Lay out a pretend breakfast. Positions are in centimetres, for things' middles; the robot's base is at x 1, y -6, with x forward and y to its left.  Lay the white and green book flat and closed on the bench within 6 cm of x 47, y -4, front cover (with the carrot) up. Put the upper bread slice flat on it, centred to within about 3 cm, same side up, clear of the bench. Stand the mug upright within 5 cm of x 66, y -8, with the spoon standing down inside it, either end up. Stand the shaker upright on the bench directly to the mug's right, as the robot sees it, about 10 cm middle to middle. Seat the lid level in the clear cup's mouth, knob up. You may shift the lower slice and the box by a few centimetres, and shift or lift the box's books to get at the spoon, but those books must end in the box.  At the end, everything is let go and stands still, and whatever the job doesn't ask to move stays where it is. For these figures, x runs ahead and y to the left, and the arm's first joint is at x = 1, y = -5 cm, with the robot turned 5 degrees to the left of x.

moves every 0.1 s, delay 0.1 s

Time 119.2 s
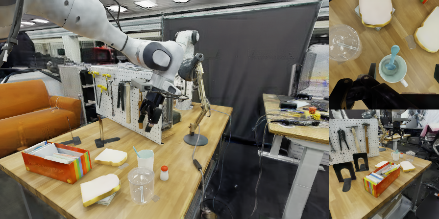C519 R480574402462591486457496590088e419478335

R505506498496500498500
R504505500497500498500
R503503502
R503501503
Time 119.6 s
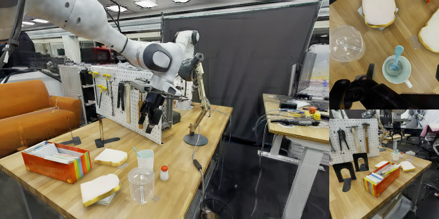C519 R481576400463591483457499590088e419478336

R503500504
R502499503
hold
hold
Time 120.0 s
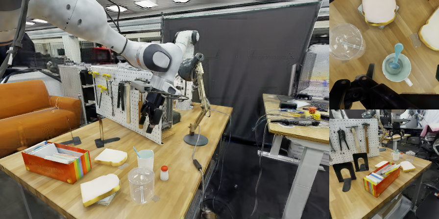C519 R481576401464592483457500590088e420479336

hold
hold
hold
hold
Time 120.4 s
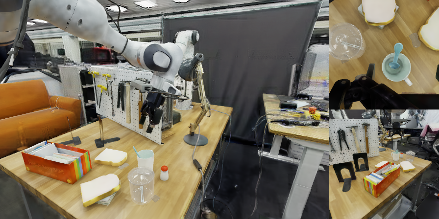C519 R481576401464592483457500590088e420479336

hold
hold
hold
hold
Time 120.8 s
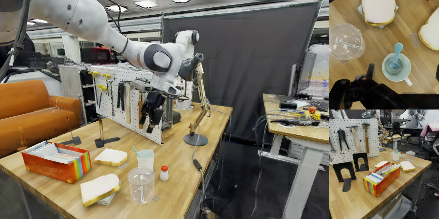C519 R481576401463592483457500590088e420479336

hold
hold
hold
hold
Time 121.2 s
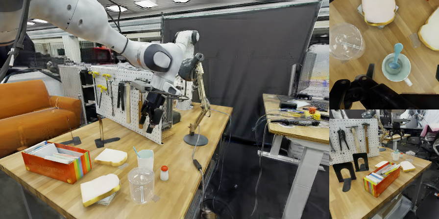C519 R481576401463592483457500590088e420479336

hold
hold
hold
hold
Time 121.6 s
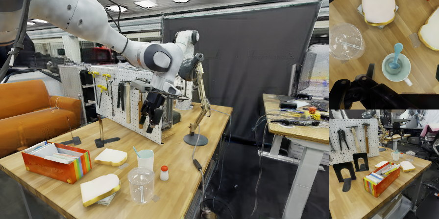C519 R481576401463592483457500590088e420479336

done
